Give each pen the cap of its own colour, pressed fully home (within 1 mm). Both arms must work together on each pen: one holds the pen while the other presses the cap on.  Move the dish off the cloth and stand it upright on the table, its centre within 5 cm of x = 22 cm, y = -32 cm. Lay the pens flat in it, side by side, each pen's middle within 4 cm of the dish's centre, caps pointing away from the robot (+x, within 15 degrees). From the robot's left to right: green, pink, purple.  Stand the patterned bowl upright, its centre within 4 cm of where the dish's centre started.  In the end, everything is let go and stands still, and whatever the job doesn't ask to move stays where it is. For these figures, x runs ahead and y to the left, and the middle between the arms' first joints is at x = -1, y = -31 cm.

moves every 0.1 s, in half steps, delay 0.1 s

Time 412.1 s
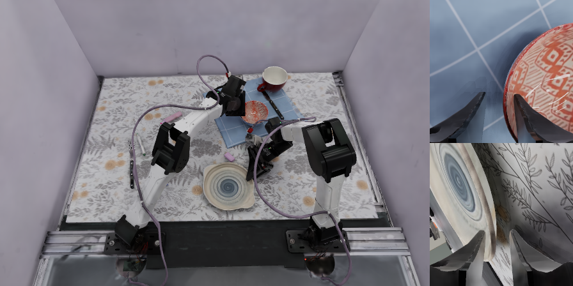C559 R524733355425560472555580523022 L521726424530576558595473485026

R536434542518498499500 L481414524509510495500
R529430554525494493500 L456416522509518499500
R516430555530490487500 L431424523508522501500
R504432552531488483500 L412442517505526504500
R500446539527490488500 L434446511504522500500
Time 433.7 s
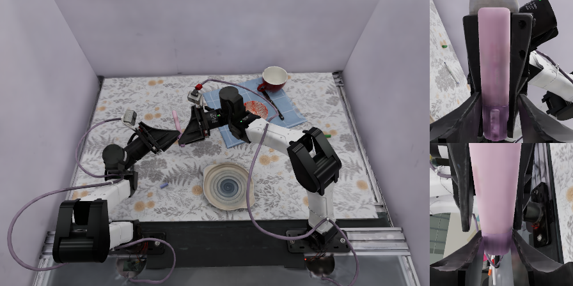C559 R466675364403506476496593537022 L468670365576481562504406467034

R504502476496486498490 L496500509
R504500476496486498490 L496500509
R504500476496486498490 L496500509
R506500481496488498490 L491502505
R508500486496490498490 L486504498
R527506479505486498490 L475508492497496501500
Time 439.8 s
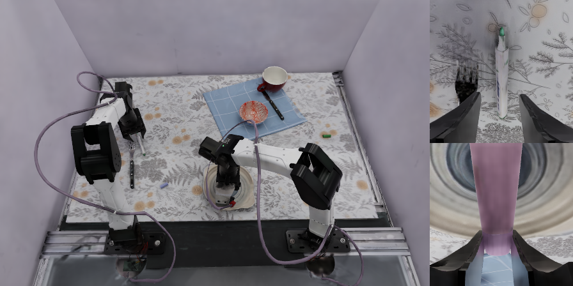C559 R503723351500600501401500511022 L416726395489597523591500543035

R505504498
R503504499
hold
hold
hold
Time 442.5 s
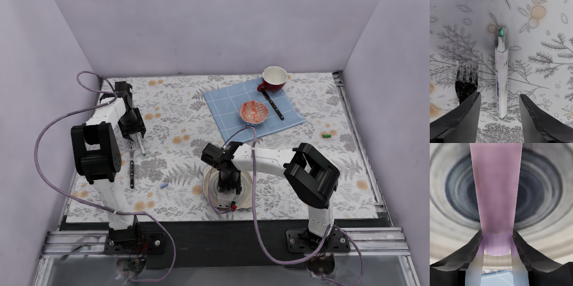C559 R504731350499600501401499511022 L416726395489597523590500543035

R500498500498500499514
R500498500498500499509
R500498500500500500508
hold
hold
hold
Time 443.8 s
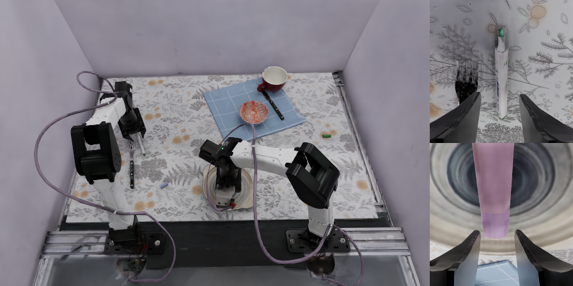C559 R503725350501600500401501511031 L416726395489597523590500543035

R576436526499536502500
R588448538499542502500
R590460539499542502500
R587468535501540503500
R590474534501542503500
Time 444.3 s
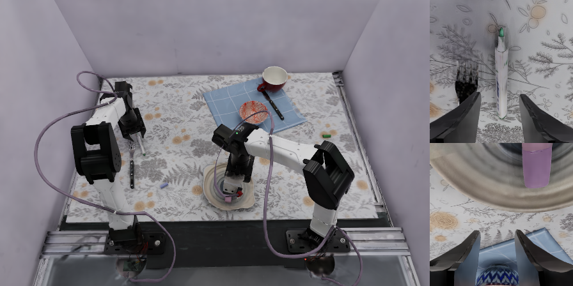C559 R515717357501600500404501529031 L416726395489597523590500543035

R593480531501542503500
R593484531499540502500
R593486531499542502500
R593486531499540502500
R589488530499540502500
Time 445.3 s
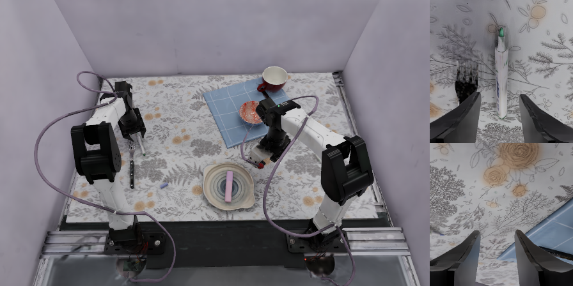C559 R548714374501600499428501569031 L416726395489597523590500543035

R581490539501538503500
R582496542501540503500
R583502540499540502500
R582502537499540502500
R584500538499540502500
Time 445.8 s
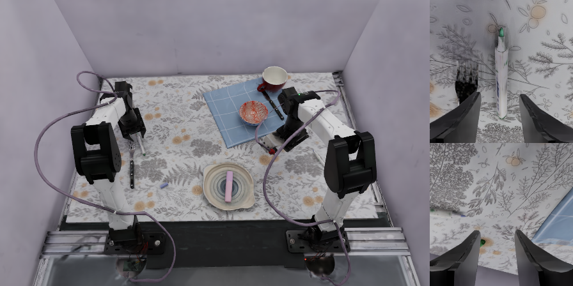C559 R564713383500600499445501583031 L416726395489597523590500543035

R584502538499540502500
R582504537499540502500
R583506536499540502500
R584508536499542502500
R583508536499542502500
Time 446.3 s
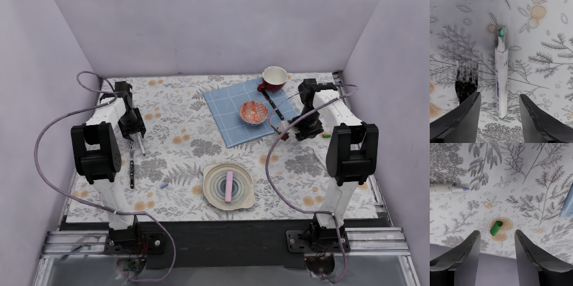C559 R580715391500600499464501593031 L416726395489597523590500543035

R582512533499540502500
R571516526499538502500
R561516520499534502500
R551514518499530502500
R541510516501524503500
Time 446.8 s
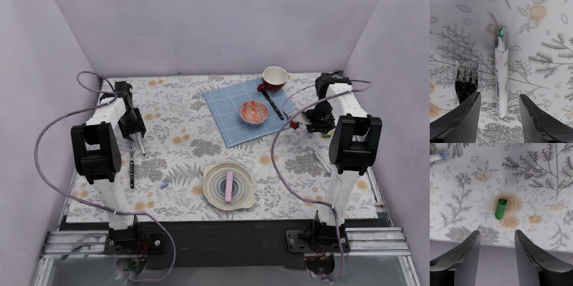C559 R594718398500600499484501599031 L416726395489597523590500543035

R531512509501520503500
R522516505501518503500
R517518505501516503500
R517520507501516503500
R518520510504516502500
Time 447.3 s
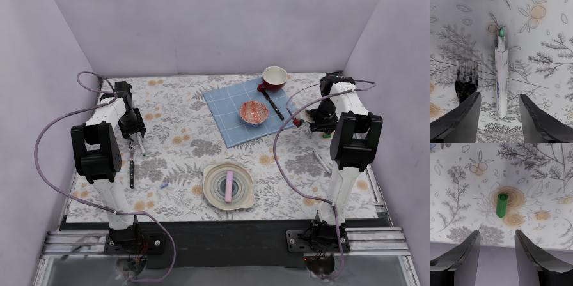C559 R598721400499600497491503600031 L416726395489597523590500543035

R519518512506516502500
R516514513506514502500
R513512510506512502500
R512510507504510502500
R509504508506510502500
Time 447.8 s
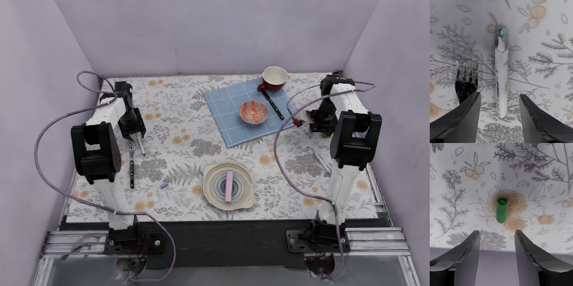C559 R599723400499600497495503600031 L416726395489597523590500543035

R510504507504510502500
R508504506504510502500
R508504506504508502500
R508502506504508502500
R507502505504506502500
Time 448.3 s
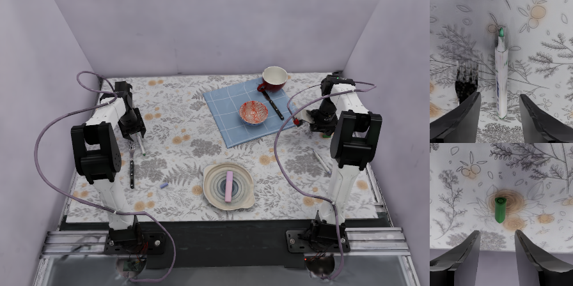C559 R600724401499600498497502600031 L416726395489597523590500543035

hold
hold
hold
hold
hold
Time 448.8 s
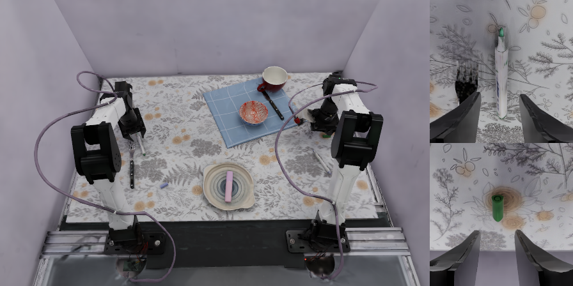C559 R601724402498600500500500600031 L416726395489597523590500543035

R503514499500498500495 L499510502501500498490
R504526500500500500495 L501520503501502498490
R505530498 L501522503501502498492
R505538493 L501530503
R503536493 L501534503
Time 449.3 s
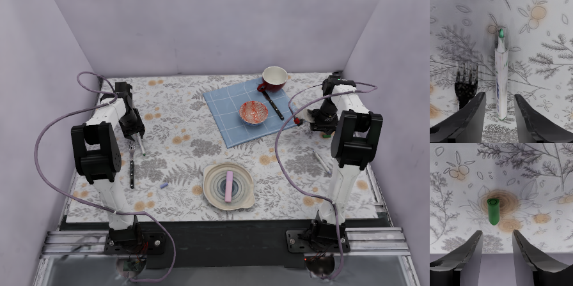C559 R601726402498600501500499600026 L416727395489596524590500543026

R503532493 L501536503
R502528494 L501536503
R503528493 L500536504
R501528492 L500538504
R501528492 L501542503
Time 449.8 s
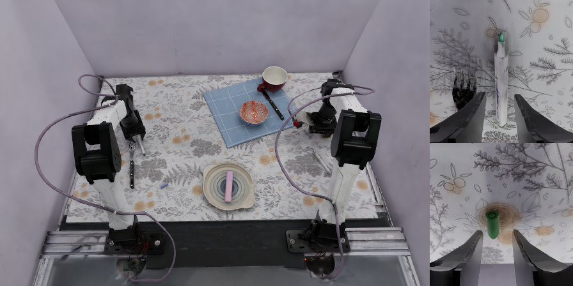C559 R602730403498600501500499600026 L416729395489596525590500543026

R501524492 L500540500
R501518492 L500538500
R502512490 L500534500
R500510489 L500532500
R500508489 L501532498
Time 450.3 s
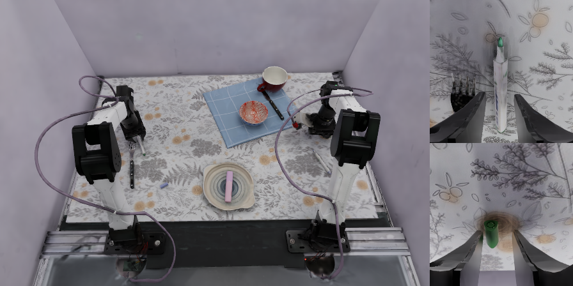C559 R602732403498600501500499600026 L416730396488596526591499543026

R500508489 L502532496
R500508489 L502530496
R501504494 L502524496
R502502496 L501512498
hold
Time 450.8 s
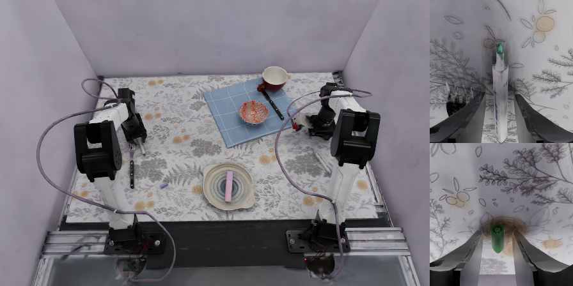C559 R602734401498600500500500600026 L416734395489597524591500542026

hold
hold
hold
R500498500500498500474 L500498500500500500474
R500498500500498500473 L500498500500500500474
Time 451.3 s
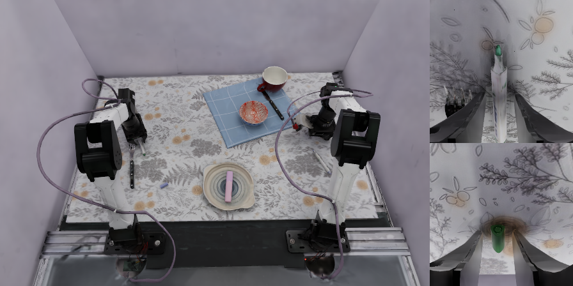C559 R602734401498600500501500600022 L416735395489597524591500542022

R500498500500498500483 L500498500500500500483
R500498500500498500489 L500498500500500500490
R500498500500500500489 L500498500500500500490
R500498500500500500489 L500498500500500500490
R496474500501504503490 L503474499503500499490
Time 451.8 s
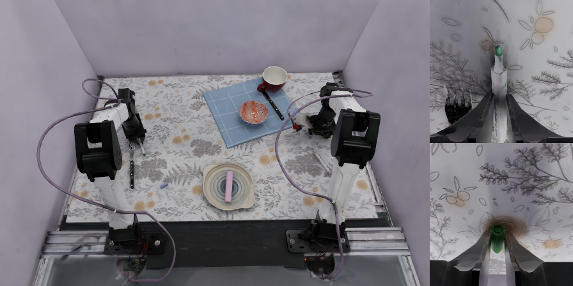C559 R602734401498600499500500600011 L416735395489597524591500542011

R489450500501510507490 L508450497503500497490
R455428498502520520490 L541428485513502490490
R424408500504528530490 L575404472521502483490
R404412496504532537490 L597402468528502480490
R393418491501532538490 L606416465527500477490
R386422492499530537490 L598442470523498477490
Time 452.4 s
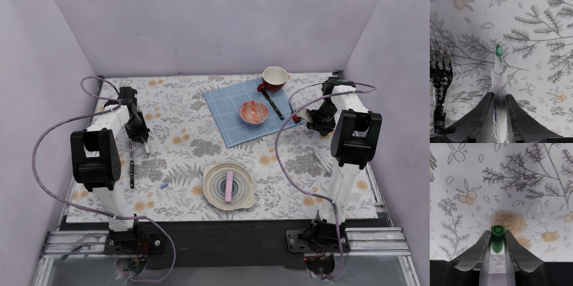C559 R596726401486599499510502599011 L426724391496595531592491538011

R383428493498528536490 L591464476520494478490
R385432494496528535490 L590470478522494479490
R388434493496528535490 L591464481525494478490
R388434493495526537490 L594458484527494477490
R386434492493526536490 L594458488530494476490
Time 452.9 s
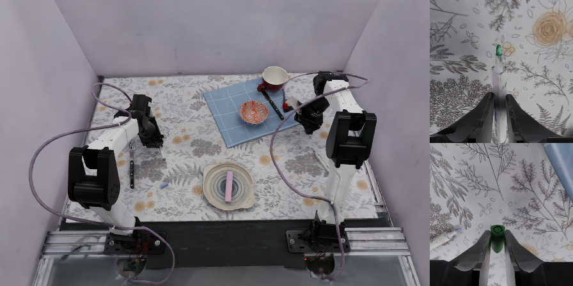C559 R579720400468595498523509597011 L443720383506592539591479535011

R386432492491524535490 L592462488529494478490
R385432494489524535490 L593468486527494477490
R383436493487524536490 L595468487528492475490
R385442489484522537490 L592468489528492475490
R386448488480522537490 L589468490527490477490
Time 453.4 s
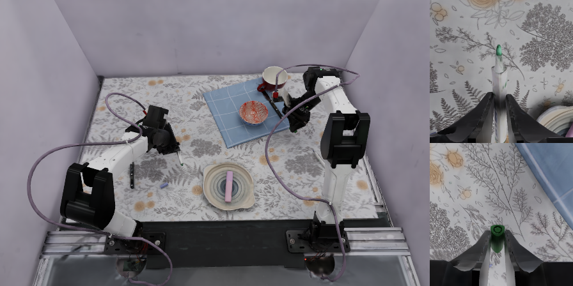C559 R563713400451587498531520593011 L461717376518585549589465529011

R386452488478520536490 L587468494529490478490
R386456488473520536490 L587468496529488478490
R386464488472518536490 L587472494530488476490
R385468483467516536490 L587470496530486476490
R387466484466514533490 L586468498533486475490
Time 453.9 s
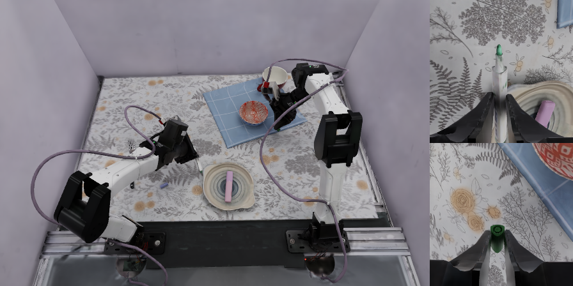C559 R547708399437577494535535587011 L479716369528578556585453523011

R387462484466514533490 L587468500533486475490
R388460482466512533490 L587466500533486473490
R389462478464512532490 L588466503532486472490
R391460479462510532490 L588470503530486471490
R391462479461508531490 L590478504529484473490
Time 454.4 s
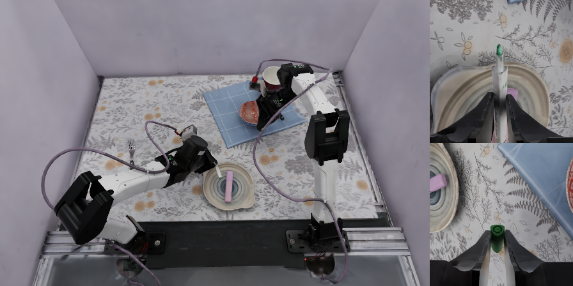C559 R530705397425565486533554577011 L496715362537566565580442514011

R394462478461508529490 L587484500526484474490
R398464469459506528490 L586484502526486474490
R408464465461504525490 L579480508527486472490
R418466469467504525490 L571478513524484474490
R430468474471502522490 L559476515522484475490
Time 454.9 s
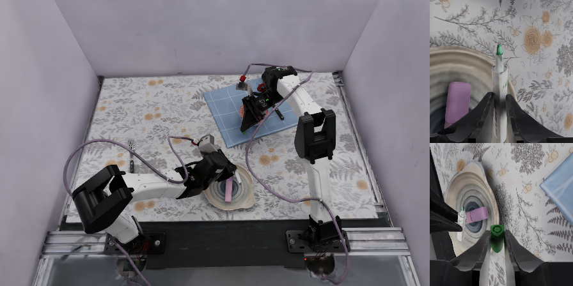C559 R515704393418552477528572563011 L513717358543555571574433507011

R443472480477502518490 L545472517518486477490
R462484477482502516490 L530464526515488480490
R474490476486502513490 L521460533514488482490
R481492472489502510490 L516462533513490484490
R484480476495502511490 L516462533513490486490
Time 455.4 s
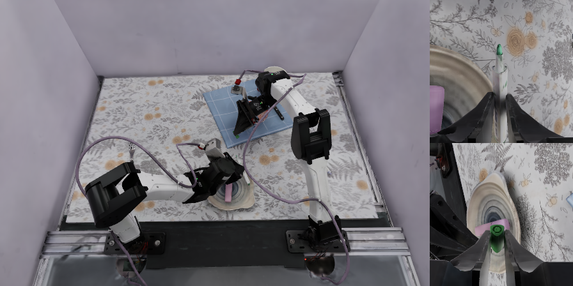C559 R510706389415544472525581553011 L519717358545548575570429504011

R483464479501502513490 L515464530510490487490
R483454479504502515490 L514464532510492487490
R484452482506502516490 L514462534512492488490
R483456484505500513490 L515460535512492488490
R482458490505500513490 L514462532512492488490
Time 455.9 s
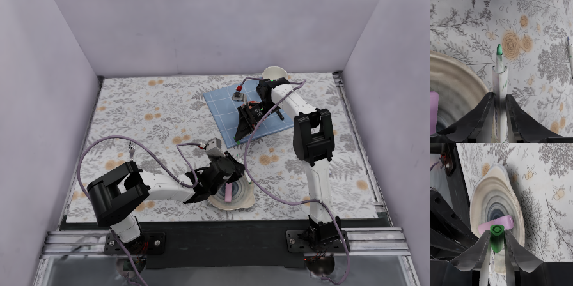C559 R511708385414543471525584549011 L520716359546547576569427503011

R481458494506500511490 L513462530509492489490
R481458494504500511490 L512464527509492489490
R481456494504500511490 L510466526508492491490
R483456495504500511490 L510466526508492491490
R485460495504500511490 L508470523508494491490
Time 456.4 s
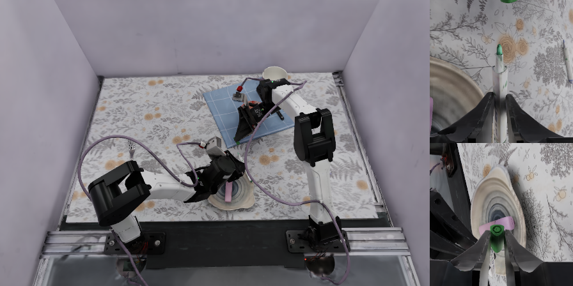C559 R511707385413542472524584549011 L521715360546545577567426503011

R487470494503498508490 L504478517507494494490
R491488496 L499492508
R496502498
R500506500
R502508501
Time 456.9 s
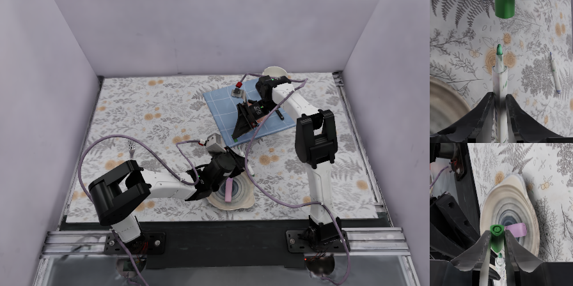C559 R508702384412538472520583551011 L522711363545540580565424502011

R502508501
R502508501
R501508503
R501508503
R501508503
R503508503
R502510501
R502510501
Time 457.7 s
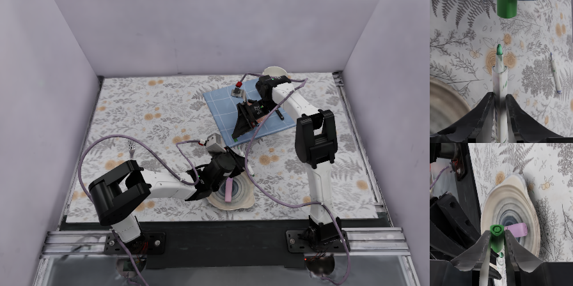C559 R508702384412538472520584551011 L522711363545540580565424502011

R502508501
R502506501
hold
hold
hold
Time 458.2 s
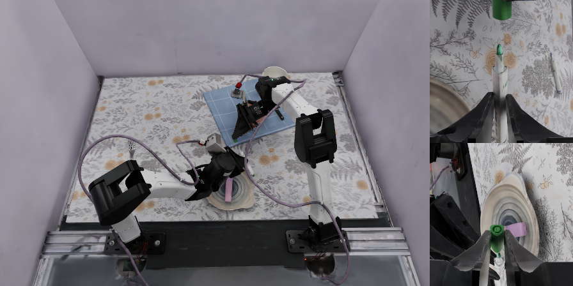C559 R508703384412538472520584550011 L522711363545540580565424502011

hold
R495498496502496496490
R492496492502490494490
R496498489502490494490
R502506486502492494490
R511512481498496495490
R513514480
R514514478
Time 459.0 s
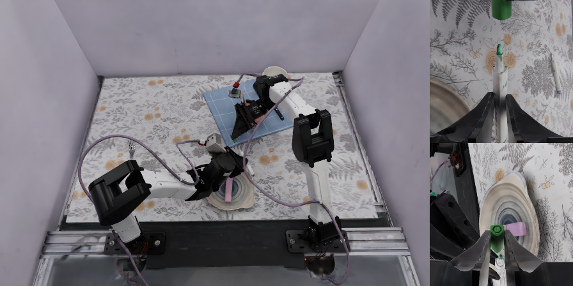C559 R508702384413539469519583552011 L522711363545540580565424502011

R513508480
R509496489507498499490
R504486495511498500490
R503484497511500500490
R503484497509500499490
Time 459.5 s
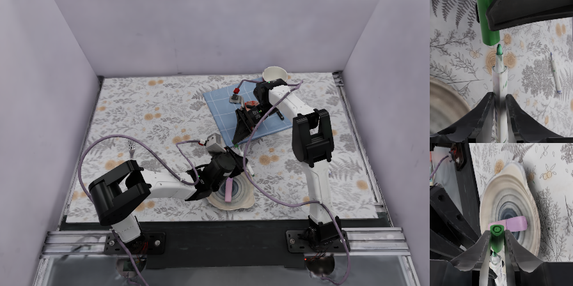C559 R509706381414539467520585549011 L522711363545540580565424502011

R503484497509500499490
R503480499509500499490
R501484498506500501490
R501494498
hold
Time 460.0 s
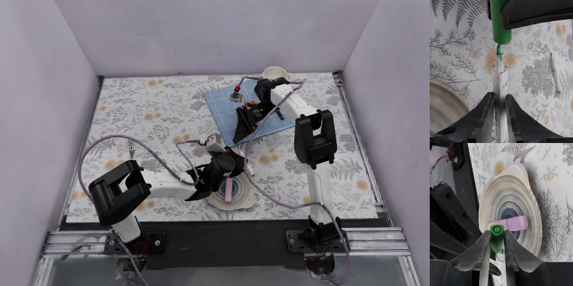C559 R509703381414540468519583553011 L522711363545540580565424502011

R500508500
R500506500
R500506500
R499506502
R499506502
R499506502
R500506500
R499506502
R500510504
R502512510
R501514513
R503508508
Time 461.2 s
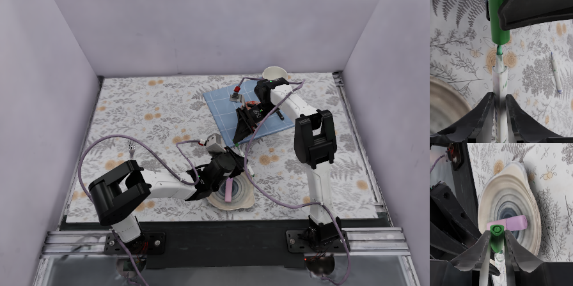C559 R509704381414540468520583552011 L522712363545540580565424502011

R504500500
R505496498
R505496498
R505496498
R505496498
R505496498
R505496498
R504496500
R504494500
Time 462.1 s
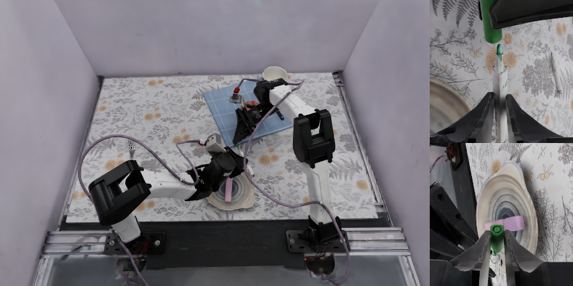C559 R509706381414540468520583551011 L522712363545540580565424502011

R504492502
R504492502
R502492501
R500492500
R500492500
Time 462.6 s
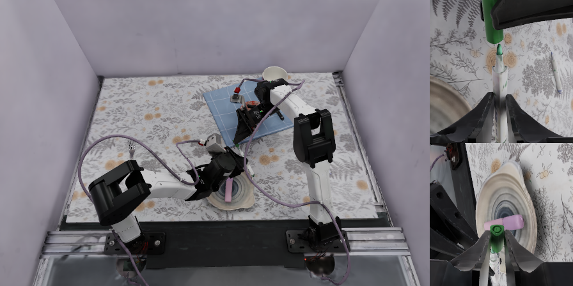C559 R509706381414540468520583551011 L522712363545540580565424502011

R498494499
R500494500
hold
hold
hold
hold
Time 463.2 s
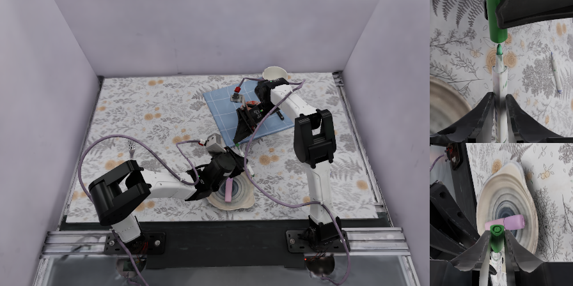C559 R510705381414540468520583552011 L522712363545540580565424502011

R498502499
R498504499
R499504497
R499506497
R502504496
R502504496
R502504496
R503504497
